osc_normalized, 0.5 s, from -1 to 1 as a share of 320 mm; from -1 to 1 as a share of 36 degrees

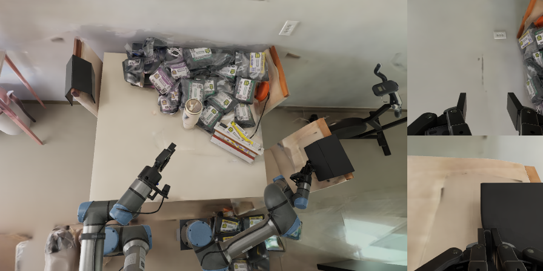R 390 -1009 58, 89 -45 -9, 2 -17 99, 9. L 319 -71 579, 80 -61 0, 0 0 -100, 48. Camera 1 -10 1494, 37 -19 -91, -7 -98 17

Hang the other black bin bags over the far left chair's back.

[-0.037, 0.158, 0.220, 0.195, 0.070, -0.007, 1.00, 0.000, 0.000, 0.000, 0.000, 0.000, 0.000, -0.10]
